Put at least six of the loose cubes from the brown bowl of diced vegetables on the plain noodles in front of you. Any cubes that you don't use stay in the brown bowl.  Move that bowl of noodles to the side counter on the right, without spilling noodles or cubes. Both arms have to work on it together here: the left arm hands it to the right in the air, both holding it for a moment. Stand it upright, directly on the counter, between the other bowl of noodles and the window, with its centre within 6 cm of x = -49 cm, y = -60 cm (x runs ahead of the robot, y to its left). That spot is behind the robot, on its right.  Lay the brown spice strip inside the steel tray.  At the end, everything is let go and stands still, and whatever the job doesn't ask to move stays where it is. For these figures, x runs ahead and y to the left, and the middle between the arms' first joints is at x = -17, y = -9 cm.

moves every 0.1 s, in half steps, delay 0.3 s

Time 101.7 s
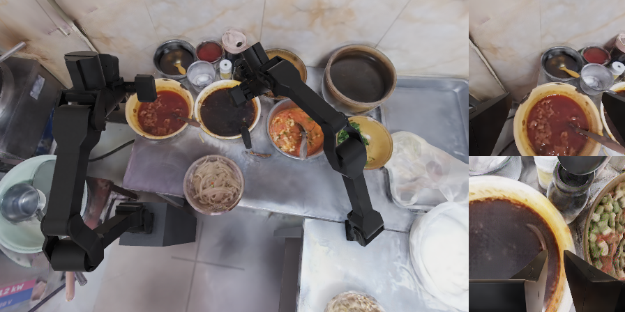C573 R519699376475587541588503548015 L433651352504562578600499496086

R528498523501508501500
R503498503
hold
hold
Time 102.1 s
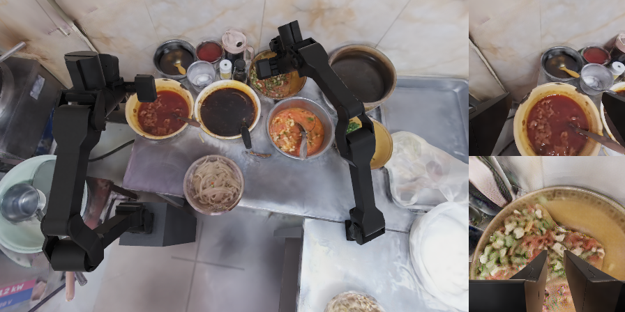C573 R540698395481584551596504529015 L433651352504562578600499496086

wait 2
R497532511
R490594528496500498500
R487614528
R491568514
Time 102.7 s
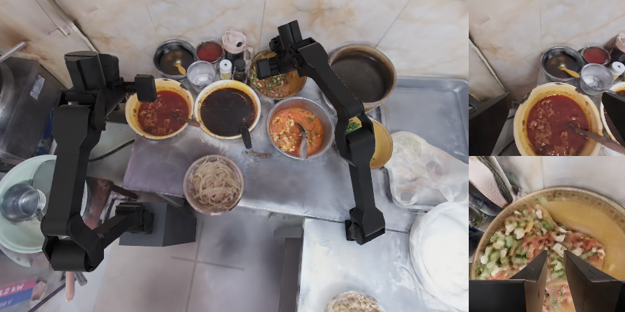C573 R539699395481584551596504529015 L433651352504562578600499496086

R497514503
hold
hold
hold
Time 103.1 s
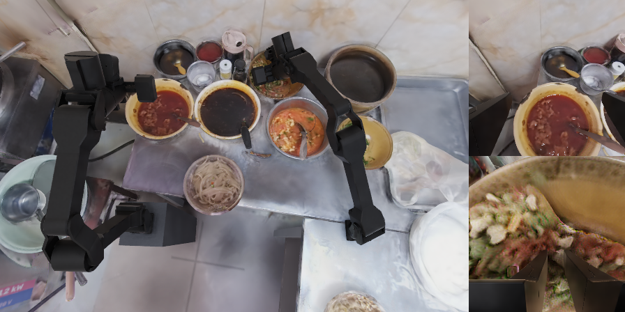C573 R538714399481585549596504529015 L433651352504562578600499496086

R499502499500500500495
R500500500500500500495
R500502500499500499495
R501500501500500500495
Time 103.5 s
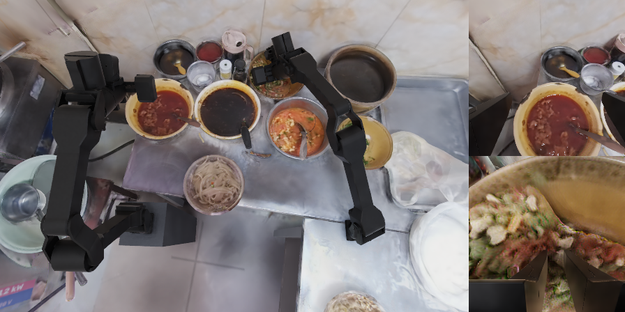C573 R538714399481585550596504529013 L433651352504562578600499496086

R500500500500500500495
R500498500500500500495
R500498500500500500495
R500500500500500500495
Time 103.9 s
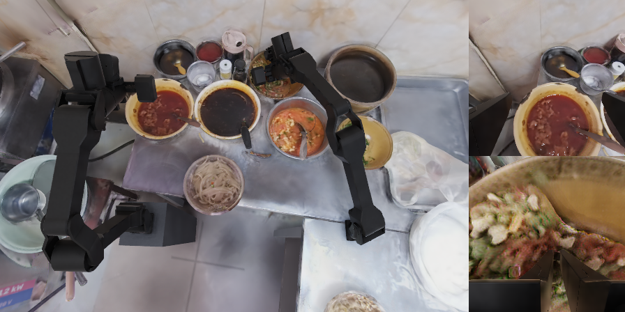C573 R537714399481585549596504529005 L433651352504562578600499496086

R500502500500500500509
hold
R503468492
R510408475504500502500
R513388470505500503500
